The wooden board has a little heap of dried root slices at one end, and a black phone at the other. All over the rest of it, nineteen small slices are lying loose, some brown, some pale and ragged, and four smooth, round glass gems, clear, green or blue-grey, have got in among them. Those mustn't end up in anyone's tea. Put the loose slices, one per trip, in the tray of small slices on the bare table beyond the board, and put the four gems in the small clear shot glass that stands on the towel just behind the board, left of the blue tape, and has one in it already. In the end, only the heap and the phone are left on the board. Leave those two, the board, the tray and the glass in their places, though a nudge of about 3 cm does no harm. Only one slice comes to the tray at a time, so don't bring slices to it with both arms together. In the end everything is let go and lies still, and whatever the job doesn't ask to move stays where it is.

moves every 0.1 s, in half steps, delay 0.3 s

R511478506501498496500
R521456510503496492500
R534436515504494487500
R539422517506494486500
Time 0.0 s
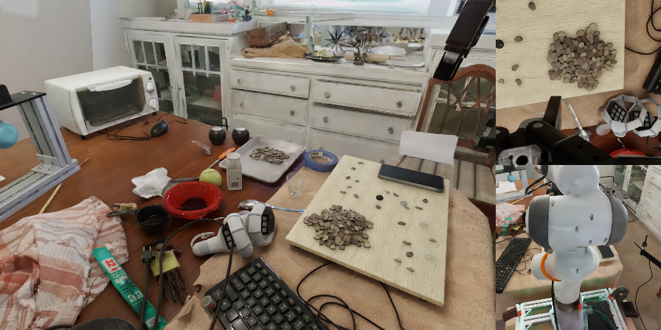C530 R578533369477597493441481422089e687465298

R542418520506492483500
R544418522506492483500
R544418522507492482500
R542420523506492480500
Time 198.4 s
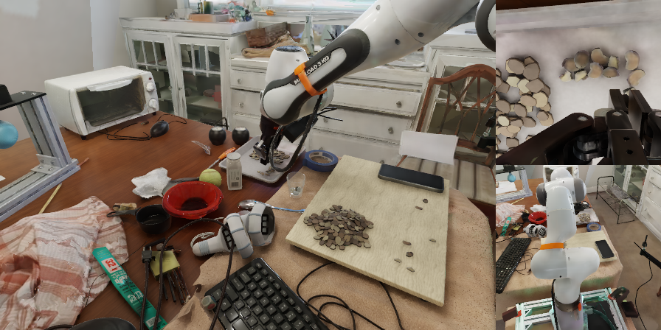C530 R514616450487598517439505421010e595502361

R486518503
R487516501
R489512500
R490510498
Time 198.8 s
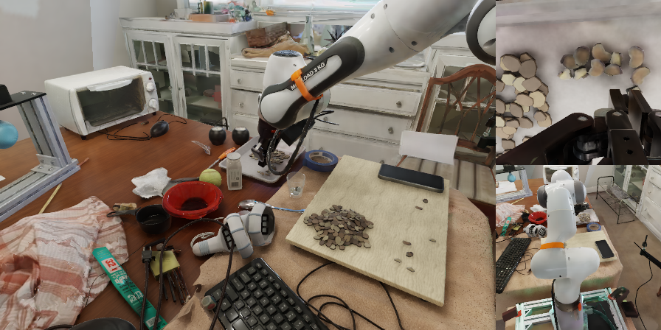C530 R512619451487598517439506421010e594506362

R492506497496500504517
R493504498496500504517
R494504497494500503516
R494502497494500503508
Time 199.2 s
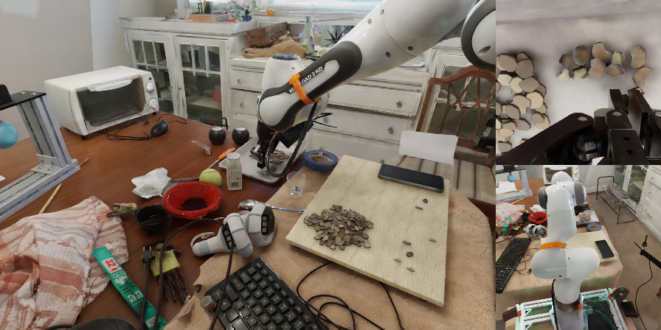C530 R511620452487598517439506421010e594507362

R494502497
R493502496
R494502497
R497502497
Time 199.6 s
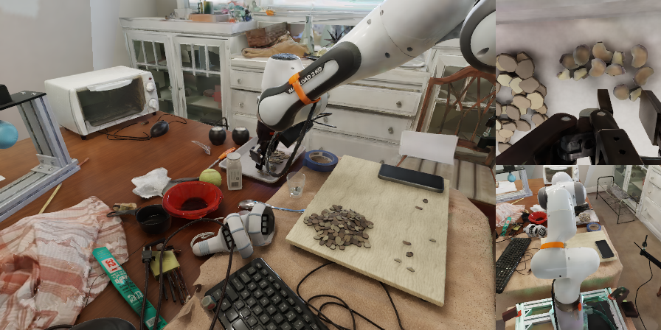C530 R511621452487598516439505421027e594508362

hold
hold
hold
hold
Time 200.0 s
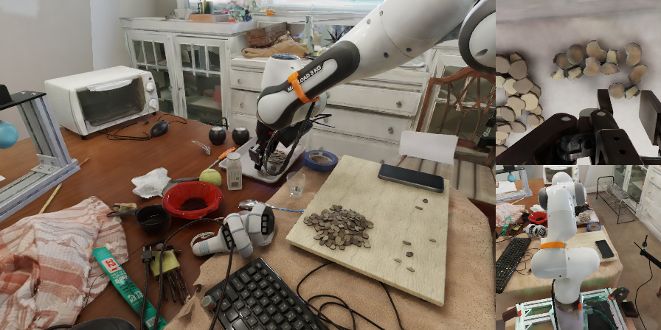C530 R510621452486598515438503421027e594508363

hold
R511474492
R523446486499500499500
R538424476
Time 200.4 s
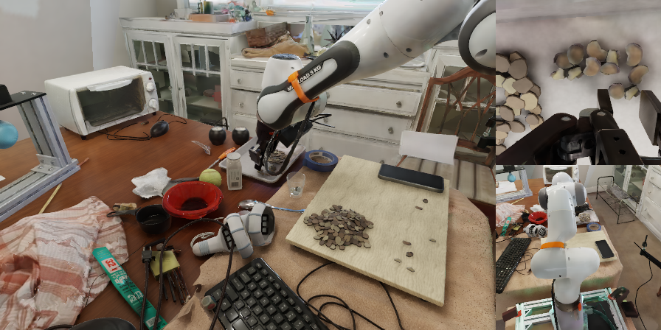C530 R510621452485598514439503421027e594508363

R556408465496500496500
R577410450496500493500
R591420442494500491500
R604440432494500491500
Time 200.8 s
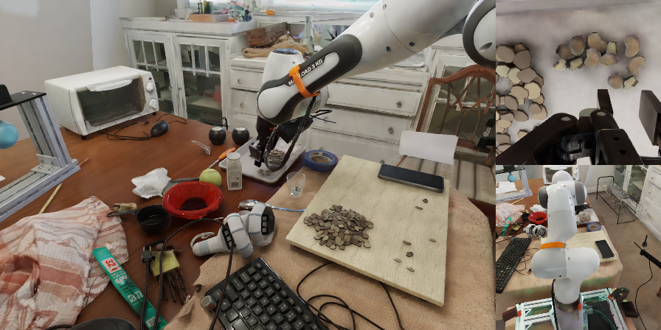C530 R511616452485598514440502420027e595505362

R611458425497500491500
R617474422497500491500
R617484422500500492500
R614486425502500493500
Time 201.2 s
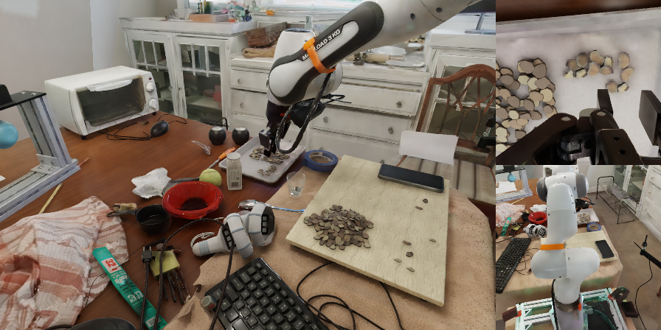C530 R519606447486598511440500420027e600493359

R613488426503500494500
R611486428
R610486429504500496500
R610484429
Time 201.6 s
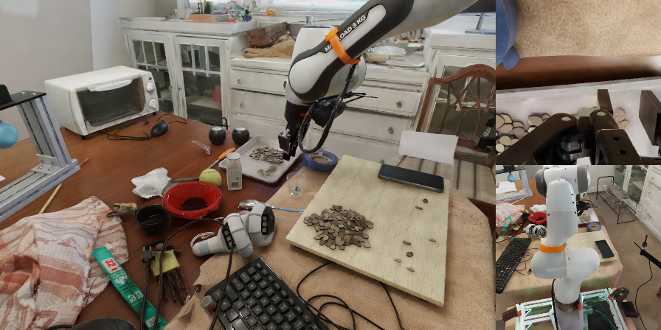C530 R532605438490599507439499420027e607483354

R607482429503498497500
R606482431503498497500
R606482431
R604482432503500497500
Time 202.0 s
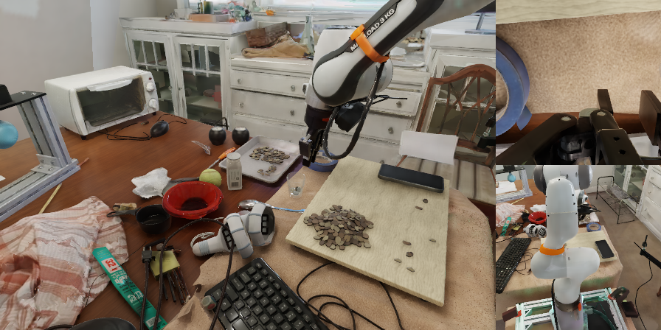C530 R546606430492600505439500421027e613476350

R603484431
R601484432504498499500
R600484431504498499500
R600484431
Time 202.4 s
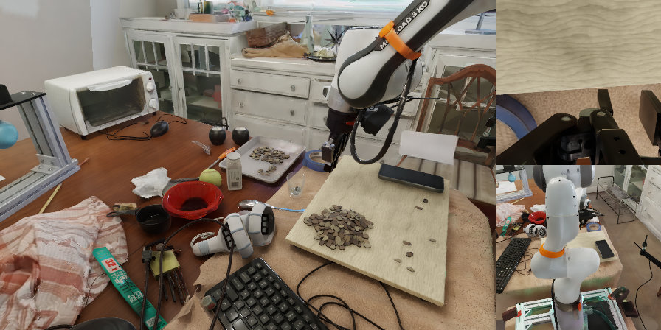C530 R559605422495600503439499420027e620469345

R598484432503500500500
R597484430503500500500
R596484432
R594484433503500500500
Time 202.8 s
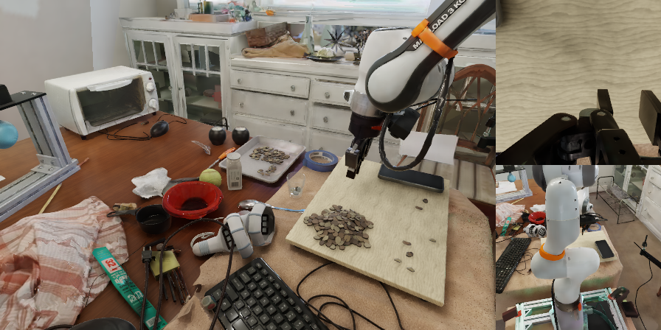C530 R572605414497600502440500420027e628464341

R593484432
R591484433504500501500
R591486433504502501500
R586498436
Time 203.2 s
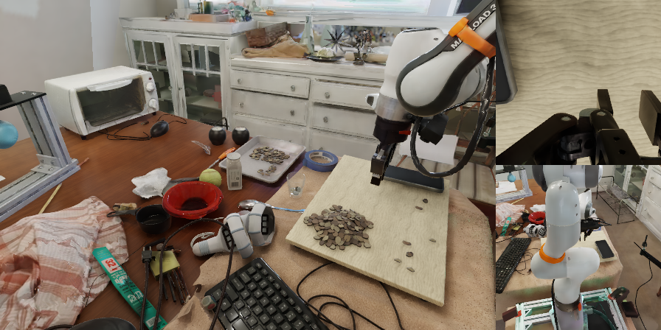C530 R585605406500600500440500420027e636461336

R574506442503504503500
R556510451504504504500
R537520464504504504500
R522524476507504504500
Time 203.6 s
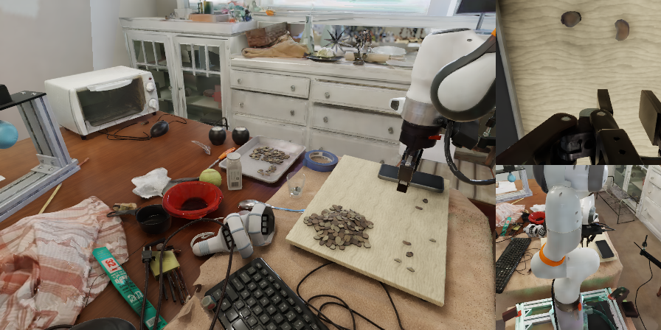C530 R598605398502600498441500419027e644458331

R514526483507502504500
R511526489507502504500
R511526492506502503500
R510526493
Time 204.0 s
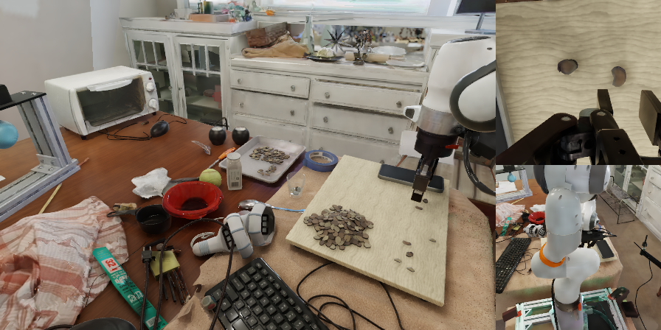C530 R604608393502600498441499420027e647457330

R507522496
R504522496504502504500
R503522497504502504500
R501518496504500504500
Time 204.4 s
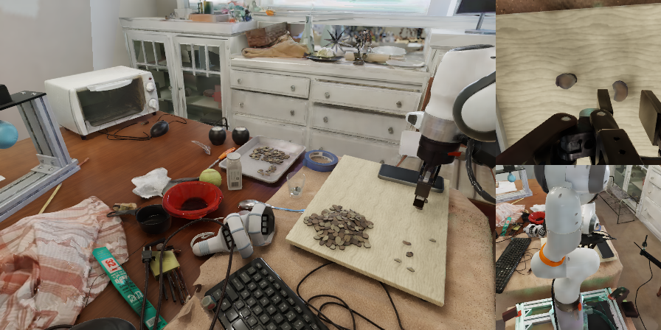C530 R605612392502600498440500420027e645458331

R501514496
R499508496504500504500
R499504496504502504500
R497502497504502504500
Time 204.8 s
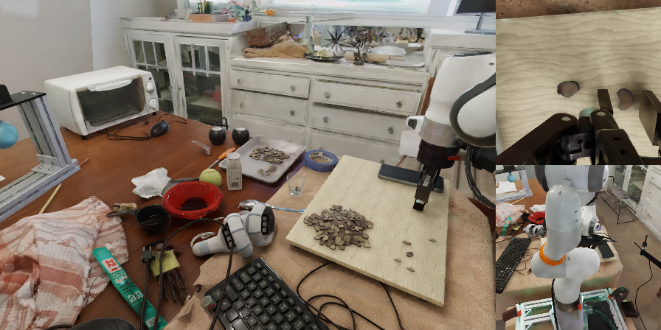C530 R606614392502600498440500420027e643458333

R497500497504502504500
R497502494
R499500493
R500500494
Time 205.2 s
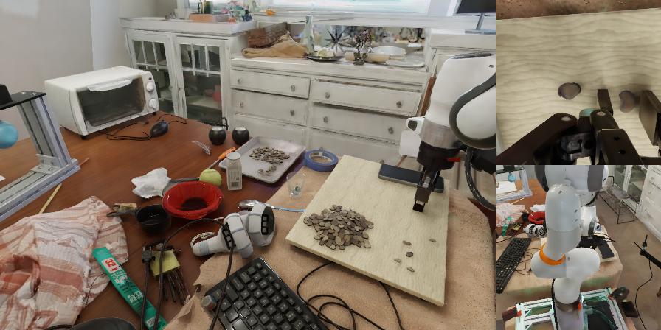C530 R606615393501600499440500420027e643459334

R499498496
R499498496
R499498496
R499498496
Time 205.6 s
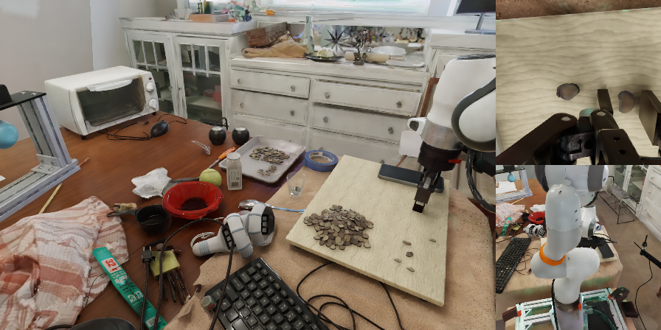C530 R606615392500600500440500420027e643459333

R499498496
R499500496500500500473
R500500497500500500473
R501500499500500500476
R503500503500502500485
R504500504500502500491
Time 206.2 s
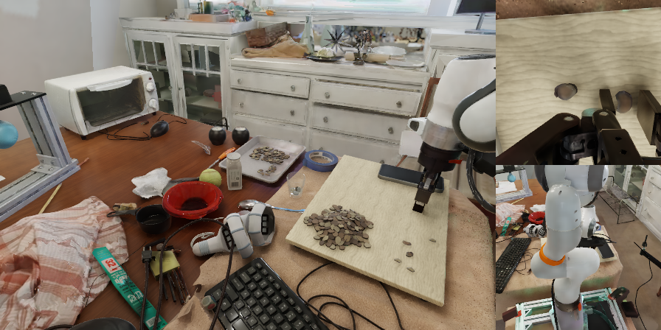C530 R606615392500600500440500420020e643459333

R504500504500502500491
R504500504501500499491
R504500504
R504500504
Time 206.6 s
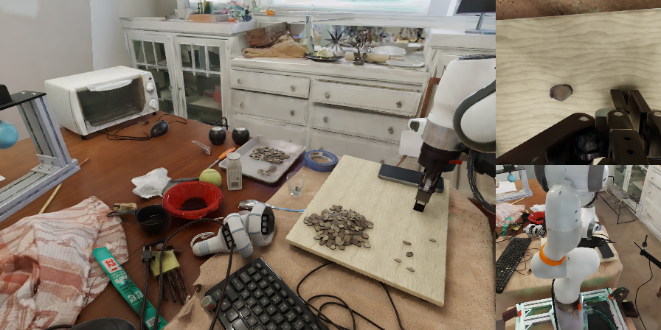C530 R606615391500600500440500420009e643459333

R504500504
R504500504
R501500504
hold
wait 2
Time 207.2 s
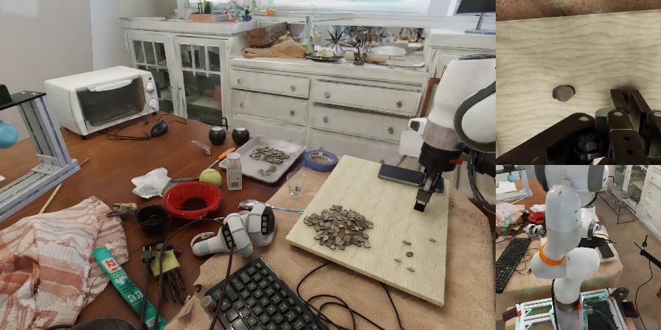C530 R606615392500600500440500420009e643459333

hold
R489474506501500501491
R479448512
R460432525501502504491
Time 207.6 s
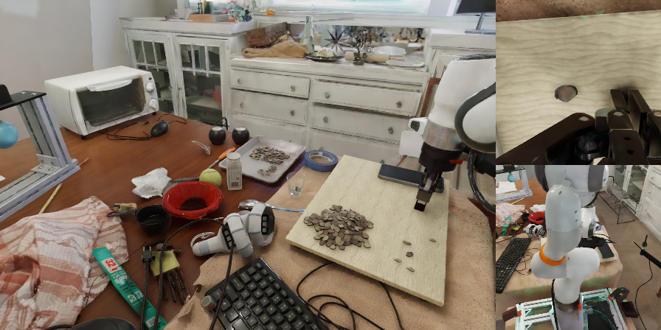C530 R606615392500600500440501420009e643458333

R446422533501502504491
R432434539
R423452541500500503491
R416474543
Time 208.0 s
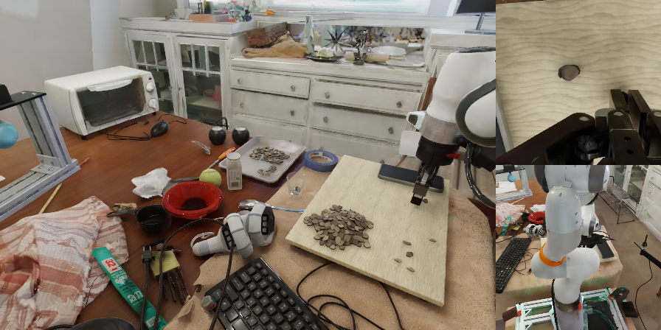C530 R603610395499600503440502420009e645458331

R410490543497502503491
R408504546
R406512550496500499491
R406514553496498499491
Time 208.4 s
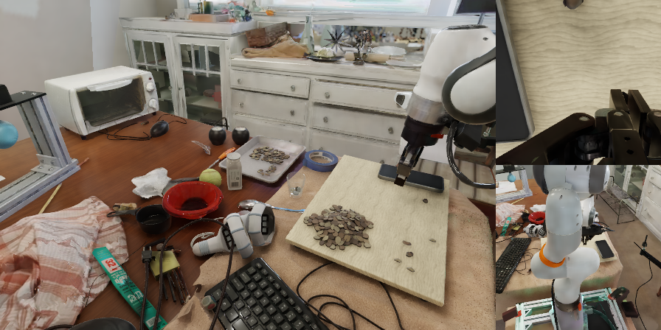C530 R593602402496600506439502421009e646458330

R405514554496498499491
R403512553497498500491
R403512553
R403512550497496500491
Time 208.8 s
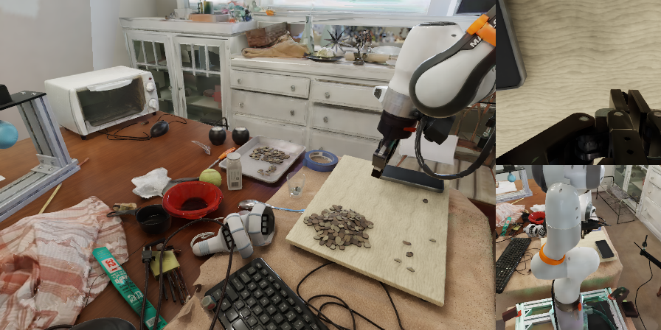C530 R582602410494599508437502422009e637460334

R402512548
R402512548496496501491
R402512548
R400514550496496501491
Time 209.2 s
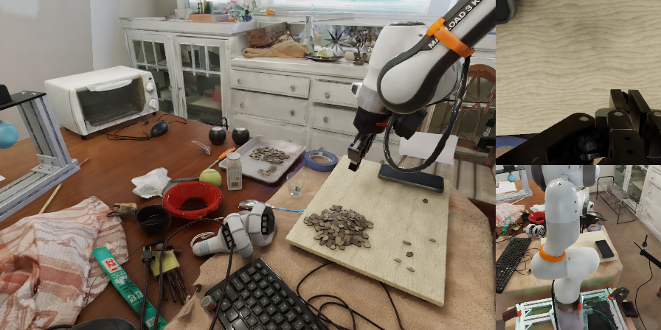C530 R570602418492599511437503423009e629464339

R400514550496496501491
R399514548496498501491
R399514548496498501491
R399514548496498501491
